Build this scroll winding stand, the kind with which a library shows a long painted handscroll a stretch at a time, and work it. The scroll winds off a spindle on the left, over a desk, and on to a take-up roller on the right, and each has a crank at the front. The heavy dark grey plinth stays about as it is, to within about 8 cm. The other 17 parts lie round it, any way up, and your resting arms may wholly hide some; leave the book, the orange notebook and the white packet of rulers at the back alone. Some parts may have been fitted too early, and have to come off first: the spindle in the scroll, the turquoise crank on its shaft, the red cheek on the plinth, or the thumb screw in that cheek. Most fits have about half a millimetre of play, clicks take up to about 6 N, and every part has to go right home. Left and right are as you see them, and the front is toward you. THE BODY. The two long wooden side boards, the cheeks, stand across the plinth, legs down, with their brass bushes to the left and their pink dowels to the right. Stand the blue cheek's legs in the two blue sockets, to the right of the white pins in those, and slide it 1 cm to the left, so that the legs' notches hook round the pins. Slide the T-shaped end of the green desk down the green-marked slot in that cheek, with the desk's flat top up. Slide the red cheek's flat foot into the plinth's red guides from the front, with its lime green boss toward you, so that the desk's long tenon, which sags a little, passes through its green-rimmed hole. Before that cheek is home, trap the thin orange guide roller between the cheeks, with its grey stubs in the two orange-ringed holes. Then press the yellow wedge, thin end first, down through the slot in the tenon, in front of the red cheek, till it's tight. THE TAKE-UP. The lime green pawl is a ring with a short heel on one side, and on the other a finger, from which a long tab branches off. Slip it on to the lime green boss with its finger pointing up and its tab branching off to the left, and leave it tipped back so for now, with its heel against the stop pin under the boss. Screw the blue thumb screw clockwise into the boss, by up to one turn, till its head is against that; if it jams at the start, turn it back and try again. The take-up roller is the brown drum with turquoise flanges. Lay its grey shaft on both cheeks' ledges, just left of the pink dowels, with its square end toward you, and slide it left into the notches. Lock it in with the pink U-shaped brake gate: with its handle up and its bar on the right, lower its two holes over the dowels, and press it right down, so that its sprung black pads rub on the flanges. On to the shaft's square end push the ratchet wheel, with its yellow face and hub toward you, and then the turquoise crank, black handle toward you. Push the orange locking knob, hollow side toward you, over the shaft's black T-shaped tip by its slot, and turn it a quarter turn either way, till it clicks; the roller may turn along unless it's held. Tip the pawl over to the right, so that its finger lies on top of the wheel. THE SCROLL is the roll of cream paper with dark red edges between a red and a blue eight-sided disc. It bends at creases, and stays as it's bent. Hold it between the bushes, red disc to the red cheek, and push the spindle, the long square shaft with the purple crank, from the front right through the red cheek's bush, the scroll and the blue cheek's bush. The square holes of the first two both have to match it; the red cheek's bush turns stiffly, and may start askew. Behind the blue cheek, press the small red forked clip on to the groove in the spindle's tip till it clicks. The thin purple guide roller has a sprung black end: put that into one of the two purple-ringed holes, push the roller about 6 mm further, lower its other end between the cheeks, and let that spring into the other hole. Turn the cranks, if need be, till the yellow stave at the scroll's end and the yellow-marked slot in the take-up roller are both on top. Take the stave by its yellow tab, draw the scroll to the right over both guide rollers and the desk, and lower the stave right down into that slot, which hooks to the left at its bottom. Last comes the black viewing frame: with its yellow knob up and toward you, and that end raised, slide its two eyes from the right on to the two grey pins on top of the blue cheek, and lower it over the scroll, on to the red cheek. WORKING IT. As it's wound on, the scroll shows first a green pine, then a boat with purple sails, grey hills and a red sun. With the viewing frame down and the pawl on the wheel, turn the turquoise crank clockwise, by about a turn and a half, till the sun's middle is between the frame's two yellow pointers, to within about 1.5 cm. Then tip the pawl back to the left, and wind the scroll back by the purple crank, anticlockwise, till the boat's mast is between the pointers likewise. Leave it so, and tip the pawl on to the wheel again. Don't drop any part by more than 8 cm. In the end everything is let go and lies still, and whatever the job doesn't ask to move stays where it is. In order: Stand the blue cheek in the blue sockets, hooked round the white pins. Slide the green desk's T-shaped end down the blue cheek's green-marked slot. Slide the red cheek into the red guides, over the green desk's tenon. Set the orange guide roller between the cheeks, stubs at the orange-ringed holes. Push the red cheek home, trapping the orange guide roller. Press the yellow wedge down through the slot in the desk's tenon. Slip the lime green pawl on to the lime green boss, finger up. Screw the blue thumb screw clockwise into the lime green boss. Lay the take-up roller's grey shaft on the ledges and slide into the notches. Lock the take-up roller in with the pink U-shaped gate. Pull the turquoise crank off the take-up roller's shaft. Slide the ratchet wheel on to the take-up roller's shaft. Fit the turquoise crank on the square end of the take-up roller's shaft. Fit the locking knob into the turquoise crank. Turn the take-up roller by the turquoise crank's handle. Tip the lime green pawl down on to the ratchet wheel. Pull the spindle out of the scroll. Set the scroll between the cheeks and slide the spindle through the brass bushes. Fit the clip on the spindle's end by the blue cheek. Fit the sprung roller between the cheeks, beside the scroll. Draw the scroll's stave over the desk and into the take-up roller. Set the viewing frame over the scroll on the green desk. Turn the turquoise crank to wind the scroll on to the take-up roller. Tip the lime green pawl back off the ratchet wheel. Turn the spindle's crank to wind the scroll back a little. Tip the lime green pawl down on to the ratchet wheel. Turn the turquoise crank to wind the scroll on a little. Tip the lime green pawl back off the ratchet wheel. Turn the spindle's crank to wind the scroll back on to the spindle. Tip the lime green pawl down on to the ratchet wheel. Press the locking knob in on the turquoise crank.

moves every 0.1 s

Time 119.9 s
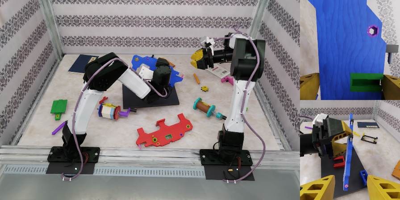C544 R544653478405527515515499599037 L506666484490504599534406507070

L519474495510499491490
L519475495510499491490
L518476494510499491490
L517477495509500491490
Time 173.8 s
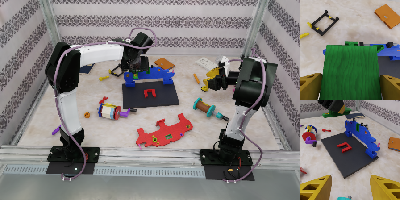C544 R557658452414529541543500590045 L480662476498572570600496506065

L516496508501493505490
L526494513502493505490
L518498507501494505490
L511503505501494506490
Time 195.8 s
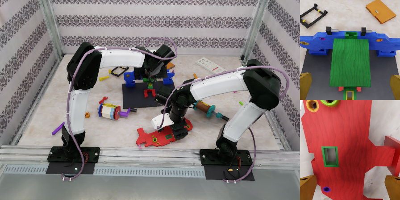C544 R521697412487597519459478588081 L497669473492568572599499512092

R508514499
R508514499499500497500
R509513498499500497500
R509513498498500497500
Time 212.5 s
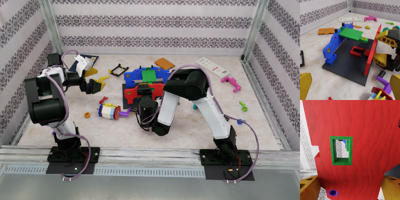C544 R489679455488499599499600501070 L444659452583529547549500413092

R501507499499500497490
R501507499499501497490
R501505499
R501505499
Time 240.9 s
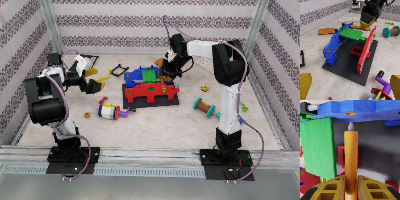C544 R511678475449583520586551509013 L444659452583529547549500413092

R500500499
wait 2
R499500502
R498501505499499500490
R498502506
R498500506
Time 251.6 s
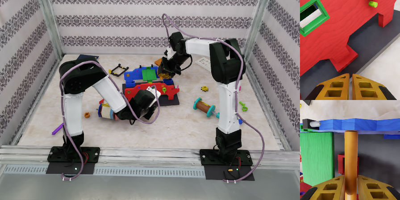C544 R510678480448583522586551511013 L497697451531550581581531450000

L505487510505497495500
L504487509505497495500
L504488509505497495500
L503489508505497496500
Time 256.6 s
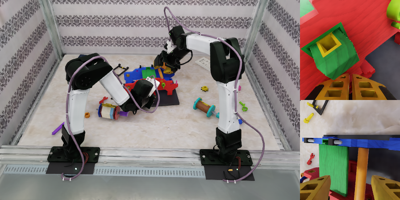C544 R509672485444579525583554514048 L496695468528545585584531456000

R514529472483501492500 L502496504
R515532470481501491500 L502496504
R514532469481501491500 L502496504
R514531469481501491500 L502496504
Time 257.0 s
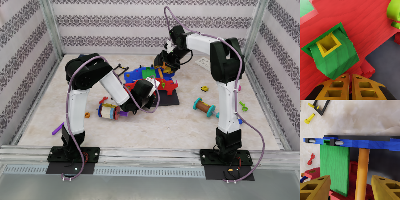C544 R509672485445580524583554513048 L496695468528545585584531456000

R514530472482501492500 L502497504
R520514469483500493500 L502496504
R524496466485497494500 L502496504
R521486477490499496500 L501496505
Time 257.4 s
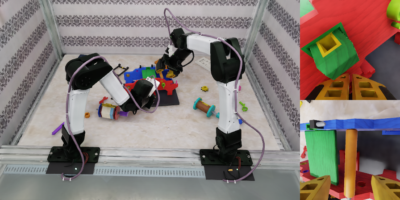C544 R513675479449585515586550508048 L496695468528545585584531456000

R517477490497501499500 L502496504
R508474496 L502496504
R504477495 L502496504
R503480493 L502496504
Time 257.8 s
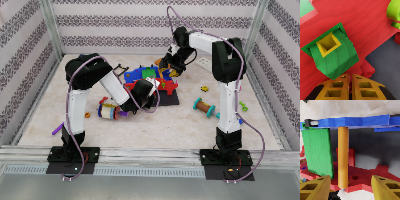C544 R515673479450585515586550507048 L496695468528545585584531456000

R503482492 L502496504
R503483492 L502496504
R503483492 L502496504
R502484494 L502496504
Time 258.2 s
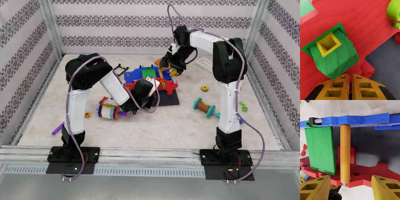C544 R516671479450585516586550507048 L496695468528545585584531456000

R501490495 L502496505
R500497496 L502496504
R500503497 L502496504
R500504498 L502496504
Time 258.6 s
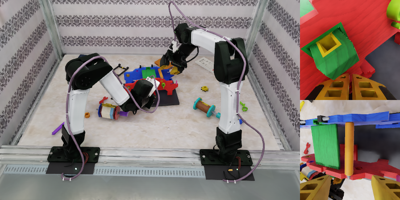C544 R516668478449585515586550507048 L496695468528545585584531456000

R499503500 L502496504
R499503501 L501496504
R499503501 L502496504
R500503501 L502496504
R500503501 L502496504
R500503501 L502496504
R500503501 L502496504
R500503501 L502496504
R500503501 L502496504
R500503501 L502496504
R500503501 L502496504
R500503501 L502496504
R499503501 L502496504
R499503500 L502496504
R492506509501502501481 L502496504
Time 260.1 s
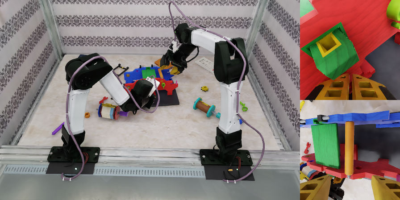C544 R516668478449585515586551507044 L496695468528545585584531456000

R486509516502503501481 L502496505
R485509517502503501489 L501496504
R485510516501503501500 L502496504
R485507514502503501500 L502496504
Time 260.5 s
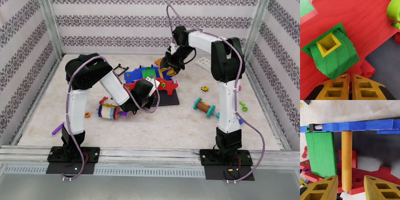C544 R514673481449584515586551506029 L496695468528545585584531456000

R487503512503503501500 L502496504
R489505509502502500500 L502496504
R491505506 L502496504
R492508504 L502496504
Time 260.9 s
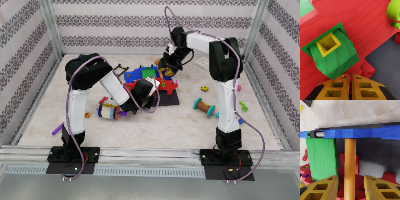C544 R512675483448584516585552507029 L496695468528545585584531456000

R493509503500502499500 L501496505
R494509502499503499500 L502496504
R497511498498502498500 L502496504
R498510495497501498500 L502496504
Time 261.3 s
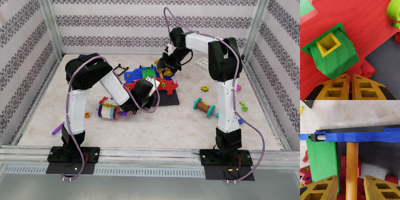C544 R511675483447583517585552507029 L496695468528545585584531456000

R498509495497500498500 L502496504
R498508495497500498500 L502496504
R498508495497501498500 L502496504
R498508495498501498500 L502497504
R498507495498501498500 L501496504
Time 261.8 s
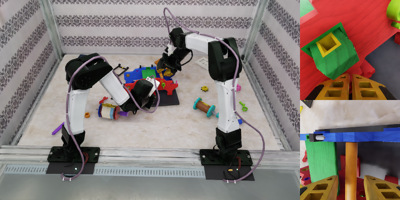C544 R511676483448584516585552507029 L496695468528545585584531456000

R498507495498501498500 L502496504
R499506496 L502496504
R500505498 L502496504
R502504500 L502496504
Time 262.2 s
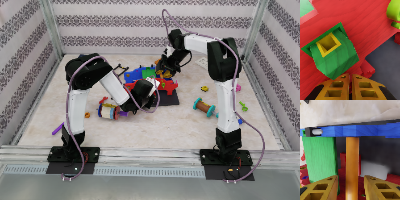C544 R510677482448584515585552506029 L496695468528545585584531456000

R502502501 L501496504
R501501501 L502496504
L502496504
L502497504
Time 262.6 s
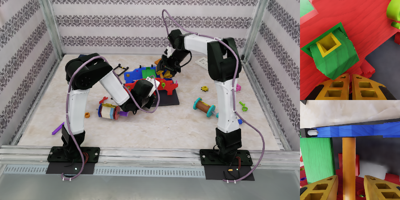C544 R510678482449585515586551505029 L496695468528545585584531456000

L501496504
L502496504
R499499501500499500472 L501496504
R500499501500499500472 L502496504
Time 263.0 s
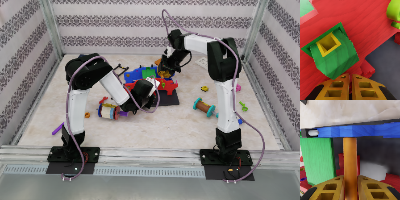C544 R510678482449585515586551505013 L496695468528545585584531456000

R500499501500500500488 L501496504
R501499501500500500488 L502496504
R501499501500500500488 L502496504
L502496504
L502496504
L502496504
L501496504
L501496504
L502496504
L502496504
L502496504
L501495501
L500494499
L499493496501499498540
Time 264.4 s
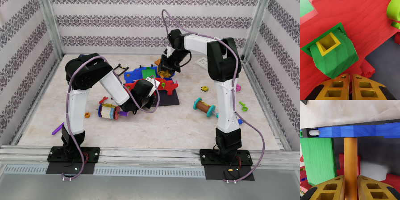C544 R510678482449585515586551505013 L497695467529545584584531455006

L498493494501499499540
L493491494502497499540
L484489498503494500540
L482487498503493500537
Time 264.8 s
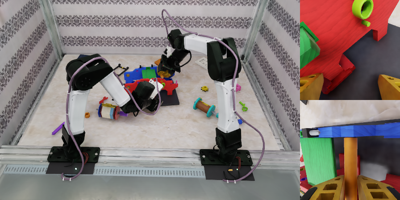C544 R510678482449585515586551505013 L502696463536548580580528447070

L476485501504490501518
L472484504505488501500
L473484503504488501500
L474485502504489501500
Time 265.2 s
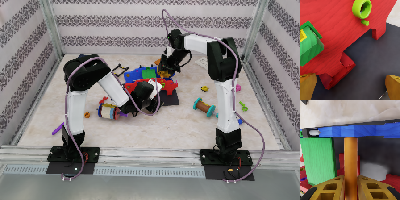C544 R510678482449585515586551505013 L500695462535547581580529448080

L476485500504490501500
L477486499503490501500
L479487497503491501500
L480488496502492501500
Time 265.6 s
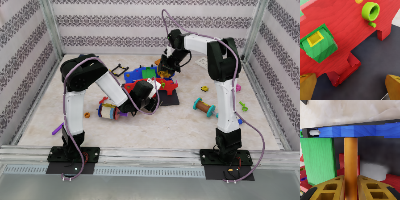C544 R510678482449585515586551505013 L498693462533546582582530451080

L481488495502493501500
L482487493502494501500
L483487491502495502500
L484486490502496502500
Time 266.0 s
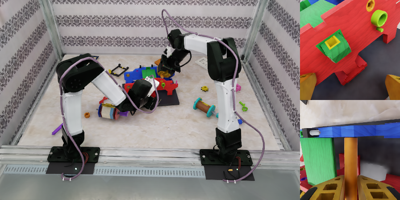C544 R510678482449585515586551505013 L496689462530544584583530454080

L485487490502497503500
L486488489501498504500
L487490488501499504500
L487491488500499505500
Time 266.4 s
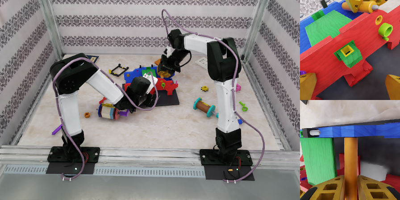C544 R510678482449585515586551505013 L494684462529542586585531457080

L488492487500500506500
L488494487500500506500
L489494487500501506500
L489494487499501506500
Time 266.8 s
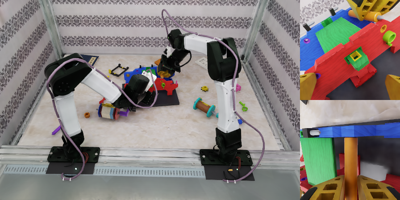C544 R510678482449585515586551505013 L492680462527540587585532459080

L489494487499501507500
L489494487499502507500
L490493487499502507500
L488481487503502510500
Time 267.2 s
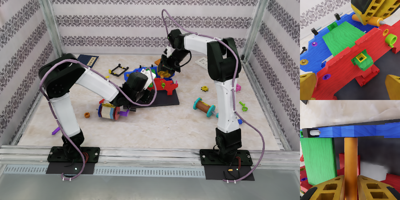C544 R510678482449585515586551505013 L491677461527540588584535459080

L486470487506503513500
L485459489510503518500
L486454489513503521500
L489458490514502524500
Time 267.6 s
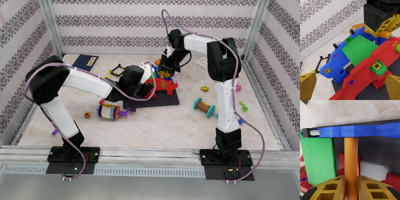C544 R510678482449585515586551505013 L487663461523532592579550463080

L489464490515502527500
L490473491514500528500
L490476491514499528500
L493478492514498527500
